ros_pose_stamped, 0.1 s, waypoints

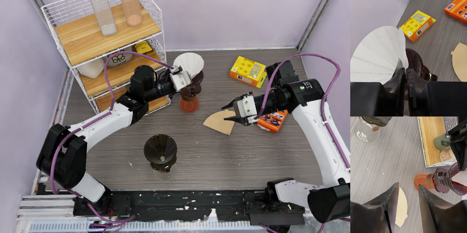R 212 -124 288, 1 89 -45, 82 25 51, 30. L 374 -12 254, 50 -86 -14, -79 -38 -48, 2. Camera -179 6 958, 50 3 -87, -1 -100 -4
right_pose: {position: {x: 0.2116, y: -0.1242, z: 0.2879}, orientation: {x: -0.397, y: -0.753, z: -0.466, w: 0.241}}
right_gripper: {position: 0.0302}
left_pose: {position: {x: 0.3738, y: -0.0123, z: 0.2540}, orientation: {x: 0.540, y: -0.529, z: 0.631, w: 0.175}}
left_gripper: {position: 0.0021}

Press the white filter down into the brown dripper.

right_pose: {position: {x: 0.2107, y: -0.1246, z: 0.2881}, orientation: {x: -0.397, y: -0.755, z: -0.463, w: 0.241}}
right_gripper: {position: 0.0304}
left_pose: {position: {x: 0.3738, y: -0.0123, z: 0.2400}, orientation: {x: 0.523, y: -0.530, z: 0.644, w: 0.178}}
left_gripper: {position: 0.0000}
